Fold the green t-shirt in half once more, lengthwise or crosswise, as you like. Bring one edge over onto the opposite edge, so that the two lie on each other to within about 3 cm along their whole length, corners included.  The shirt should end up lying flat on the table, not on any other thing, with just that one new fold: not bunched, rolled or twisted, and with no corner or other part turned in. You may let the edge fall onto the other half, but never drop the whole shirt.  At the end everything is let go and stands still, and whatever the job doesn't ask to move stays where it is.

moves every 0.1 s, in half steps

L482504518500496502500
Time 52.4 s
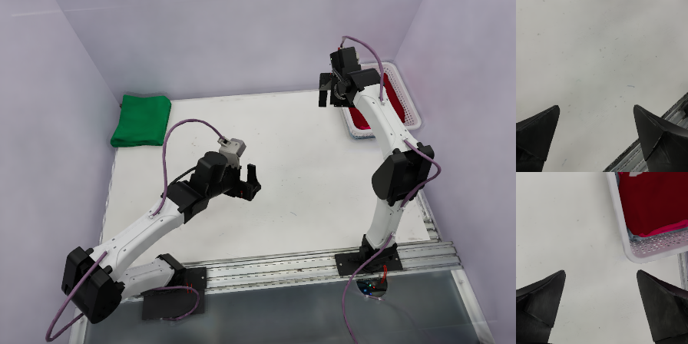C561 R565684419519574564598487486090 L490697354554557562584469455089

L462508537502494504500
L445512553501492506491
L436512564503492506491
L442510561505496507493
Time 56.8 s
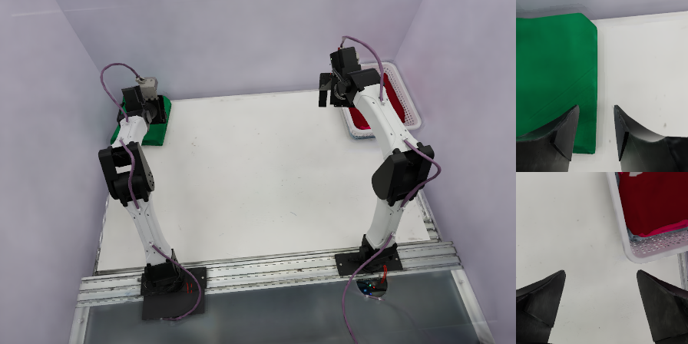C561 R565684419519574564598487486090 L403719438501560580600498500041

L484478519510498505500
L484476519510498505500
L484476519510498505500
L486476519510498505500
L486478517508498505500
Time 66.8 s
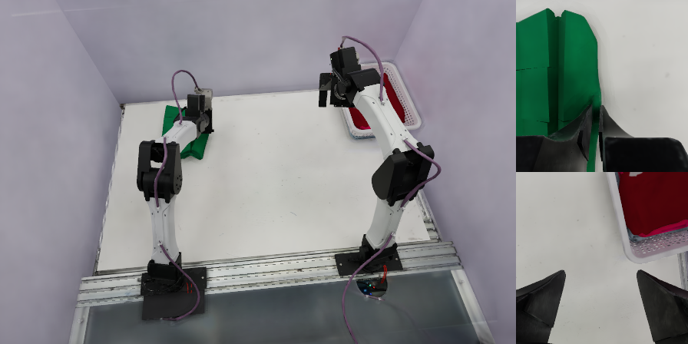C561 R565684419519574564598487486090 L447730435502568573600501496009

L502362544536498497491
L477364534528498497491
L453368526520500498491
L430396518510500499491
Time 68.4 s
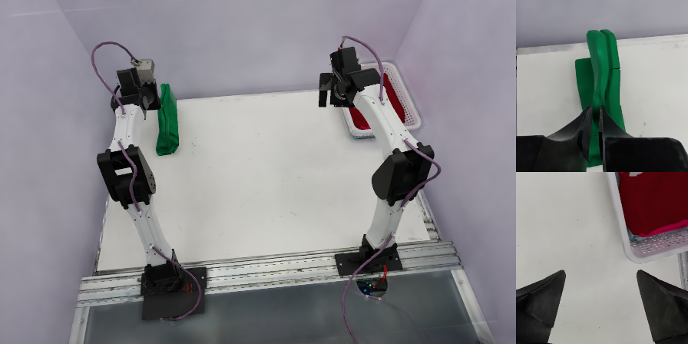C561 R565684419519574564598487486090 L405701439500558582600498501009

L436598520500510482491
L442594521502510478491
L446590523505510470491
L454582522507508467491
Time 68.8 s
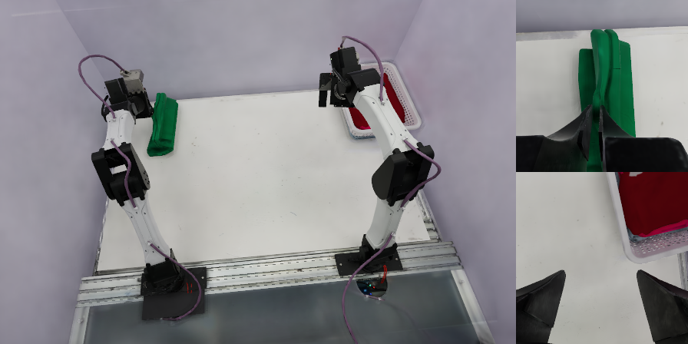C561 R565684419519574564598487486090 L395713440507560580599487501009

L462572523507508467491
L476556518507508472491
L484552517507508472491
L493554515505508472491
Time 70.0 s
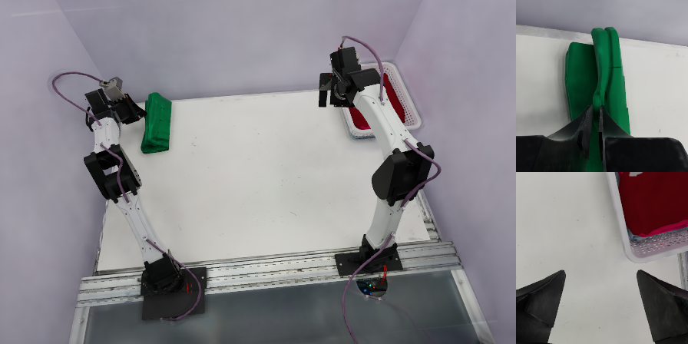C561 R565684419519574564598487486090 L386720443524551583591459499009

L506558497495506485491
L508554497495506487491
L508554497495508489491
L508554497495508489491
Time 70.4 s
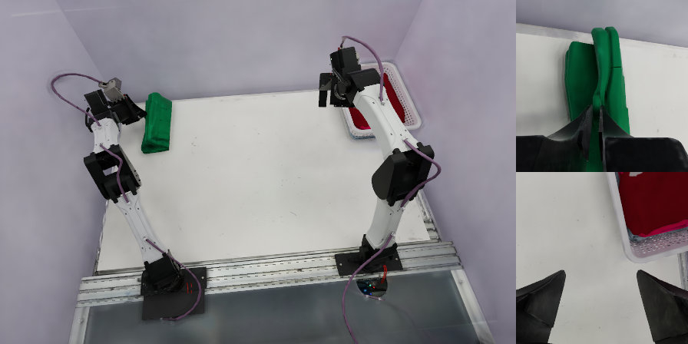C561 R565684419519574564598487486090 L386721443526550583590456499009

L506554497495506491491
L505544492495504493491
L505522494
hold
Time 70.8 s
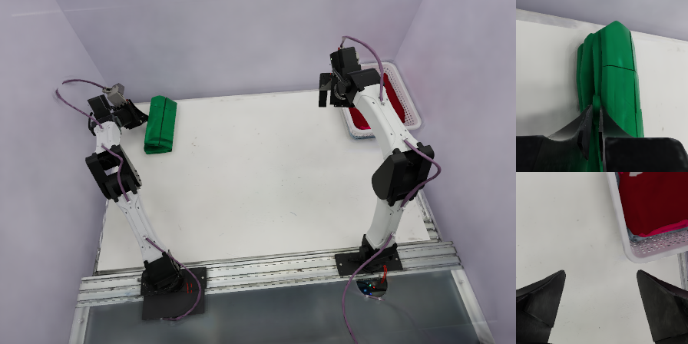C561 R565684419519574564598487486090 L387727443529551581588452498009

hold
hold
hold
hold
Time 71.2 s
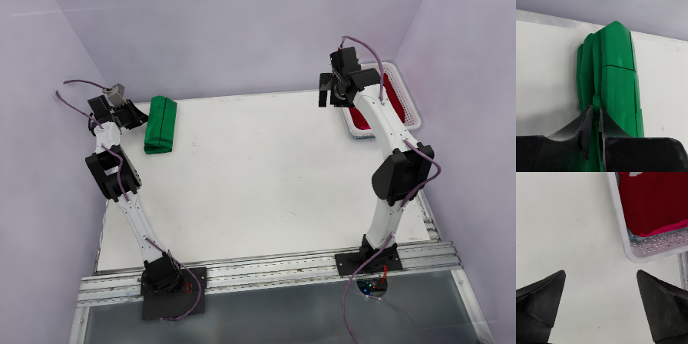C561 R565684419519574564598487486090 L387728443530550581588452497009

hold
hold
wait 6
L498498498498498502522
L498498498498498502523
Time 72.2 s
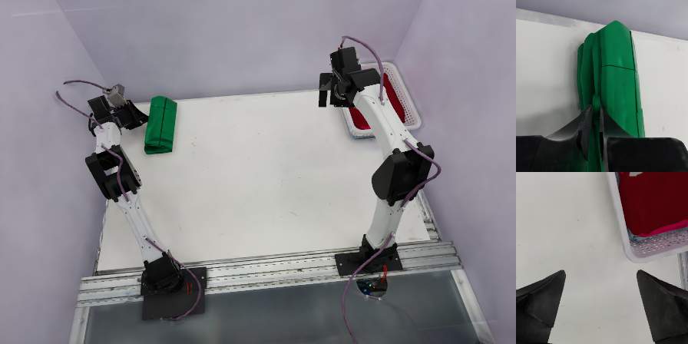C561 R565684419519574564598487486090 L387729442530551581588452498019

L500496500500498502520
L497486506
L497480508506502503500
L497478510508502503500
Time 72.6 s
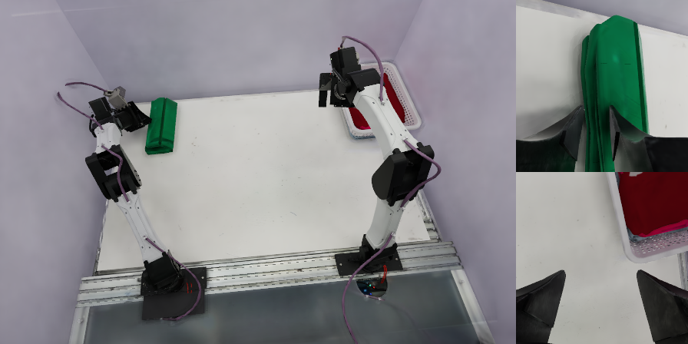C561 R565684419519574564598487486090 L387730441529553580588452500030

L499478510508502503500
L496466498507502509500
L491456485508502517500
L487438469508502527508
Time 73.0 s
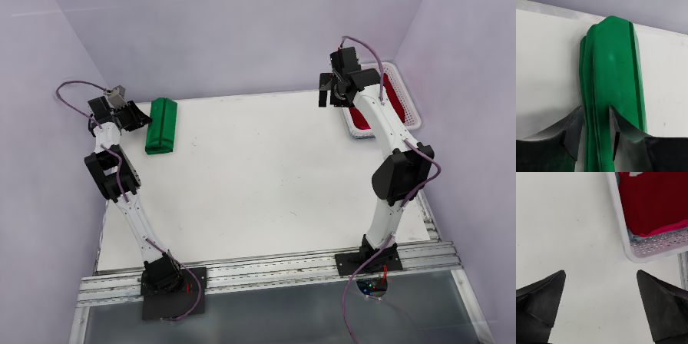C561 R565684419519574564598487486090 L387729440529553580588453499030

L484428458507500537508
L482422456506500543511
L482424452504498545506
L490426455502498546505
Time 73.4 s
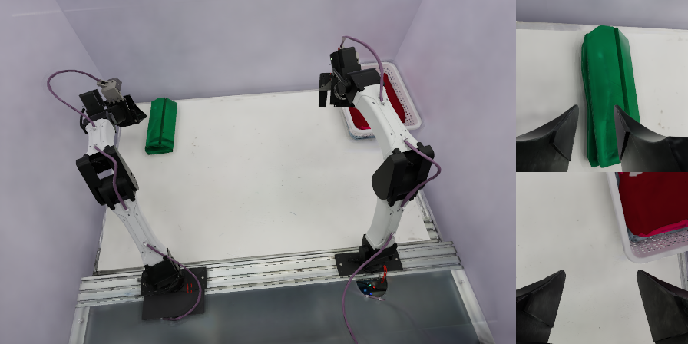C561 R565684419519574564598487486090 L385712433518553583596473496043

L496430453498498544500
L495464467495498532500
L502496482492498519500
L501528492489498507500
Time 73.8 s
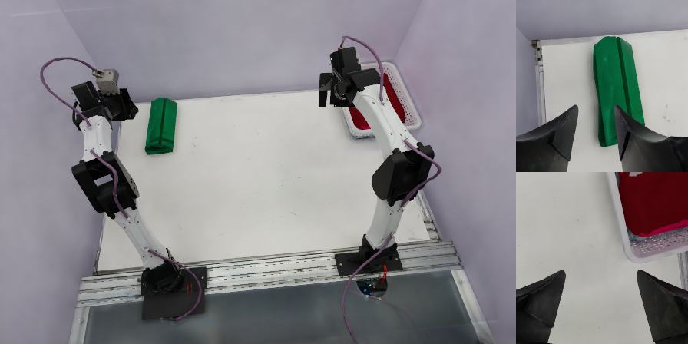C561 R565684419519574564598487486090 L384699429509552585599489496043

L501550494488498501500
L503548494488498497500
L502544496490500497500
L502536498492500497500
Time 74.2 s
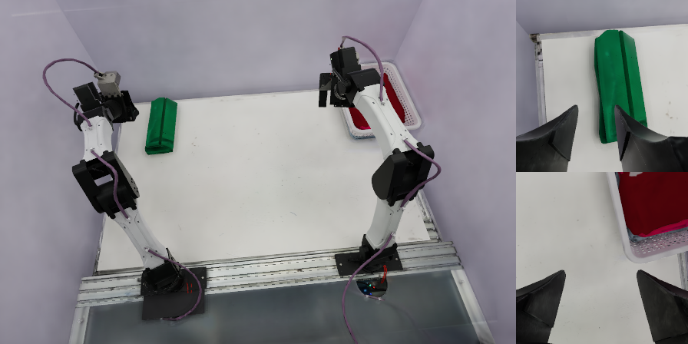C561 R565684419519574564598487486090 L384701428508555583599490497043

L502530502494500497500
L502530502494500497500
L502528502
L502522502
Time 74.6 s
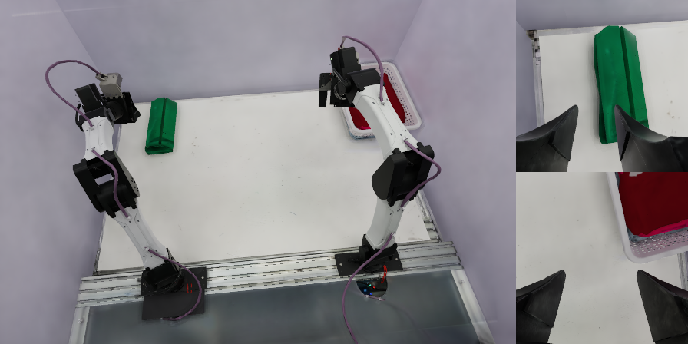C561 R565684419519574564598487486090 L384704428508556582599489497043

L500510500
hold
L500494500
L500494500
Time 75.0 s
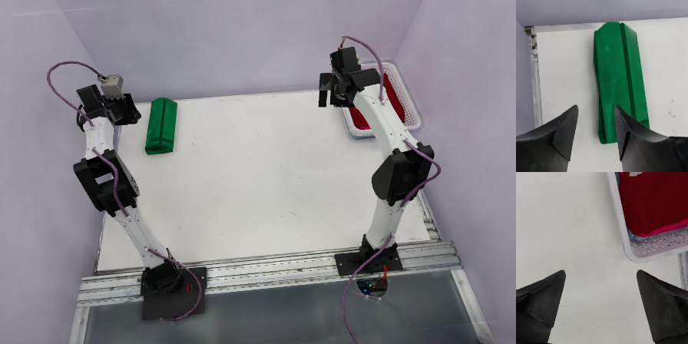C561 R565684419519574564598487486090 L385705428509557582599489497043

L500494500
L500494500
L500494500
L500494500
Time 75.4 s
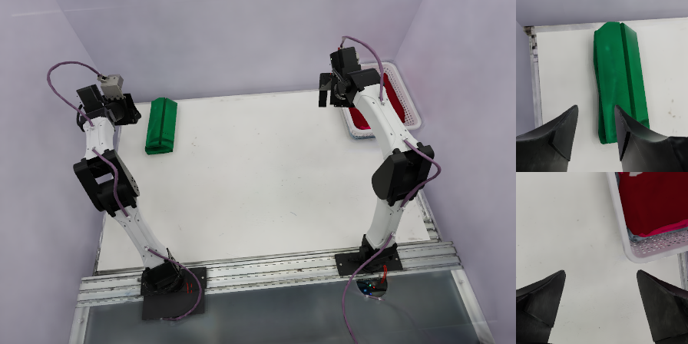C561 R565684419519574564598487486090 L385705428509557582599489497043

L500494500
L500496500
L500494500
L500496500
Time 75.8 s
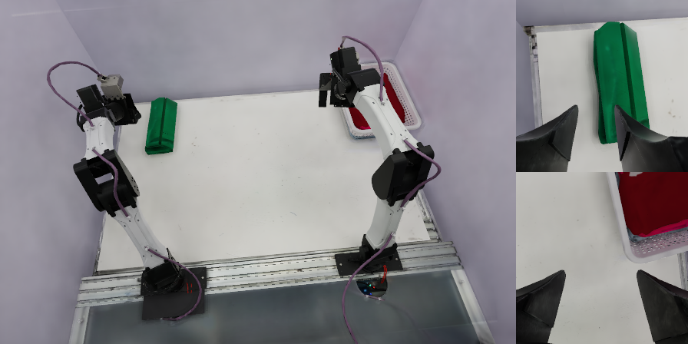C561 R565684419519574564598487486090 L385705428509557582599489497043

L500496500
L500496500
L500496500
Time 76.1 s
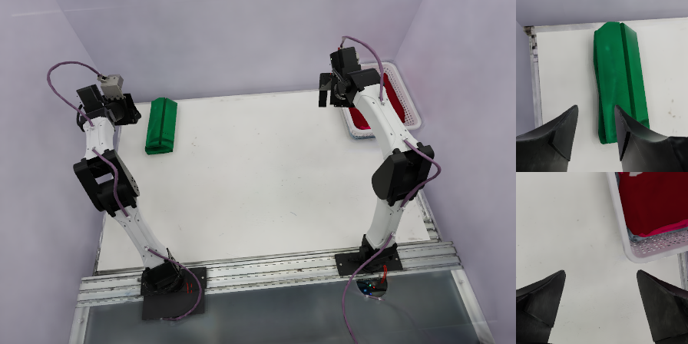C561 R565684419519574564598487486090 L385705428509557582599489497043

L500496500
L500496500
L500494500
L500494500
L500494500
L500494500
done
